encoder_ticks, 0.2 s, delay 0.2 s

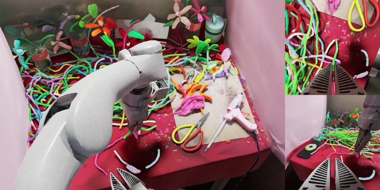R joints -99 -18 -47 -145 2 -48 -27, 371 94 78, 80 38 -46, 43 -90 0, 14. L joints -34 -9 137 -55 -81 56 -47, 527 28 37, -6 8 -99, -96 -29 3, 4. Camera 43 75 1053, 51 -8 -86, -16 -99 0
921,1847,1517,393,2072,1505,1744,14,1664,1943,3612,1423,1124,2683,1515,4

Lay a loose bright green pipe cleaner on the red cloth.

921,1847,1517,393,2072,1505,1744,15,1652,1950,3607,1405,1113,2690,1524,0
